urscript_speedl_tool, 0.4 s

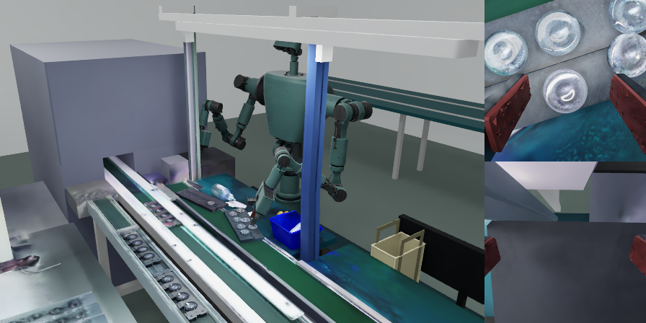R -253 758 2184, -23 96 -16, -58 0 81, 86. L 44 814 1548, -42 91 2, 2 -1 100, 51. Camera 863, 0 34 94, 100 0 0

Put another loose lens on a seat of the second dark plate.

speedl(in_tool([0.000, 0.000, 0.000, 0.00, 0.00, 0.00]), a=5) # right
rq_move(0) # right
speedl(in_tool([-0.018, -0.010, 0.040, 0.01, 0.00, 0.00]), a=5) # left
rq_move(103) # left
